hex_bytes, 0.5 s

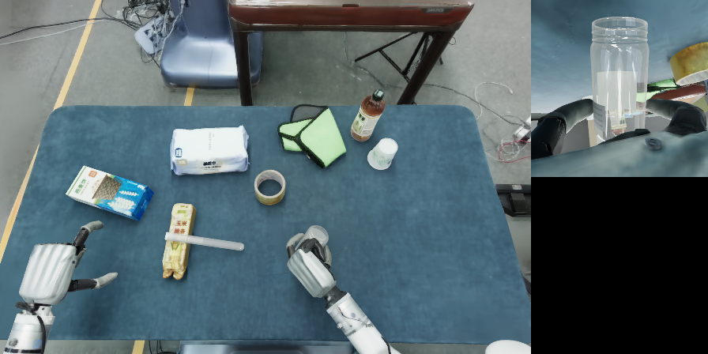R 109 789 171, 24 63 74, -89 -16 42, 54, tips -4 92 131, -11 138 145, -19 82 91, -37 86 78, -52 84 64. L -362 681 130, 39 78 49, -23 -44 87, 94, tips -39 68 141, -41 151 157, -7 82 92, 3 93 75, 22 93 73. Camera 895, -1 91 40, 100 1 0

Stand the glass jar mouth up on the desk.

7C787B90894EBAD9E8EF6800800800800800800800800800800800800800800800800800800800800800000800800800800800800800800800800800800800800800
